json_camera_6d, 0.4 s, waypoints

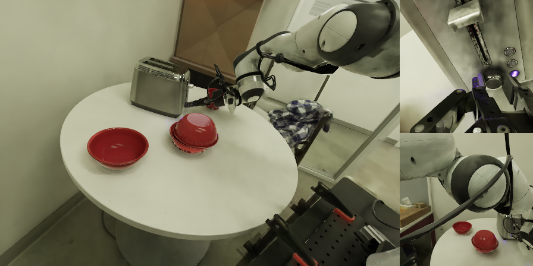R -51 -125 885, -97 18 14, 11 -19 98, 27. Camera 455, 23 -80 -56
{"arm": {"position": [-0.051, -0.125, 0.885], "rotation": [-0.200, -0.966, -0.163, 0.106, -0.187, 0.977], "gripper": 0.027}}

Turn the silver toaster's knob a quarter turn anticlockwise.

{"arm": {"position": [-0.052, -0.123, 0.887], "rotation": [-0.226, -0.925, -0.306, 0.143, -0.342, 0.929], "gripper": 0.001}}
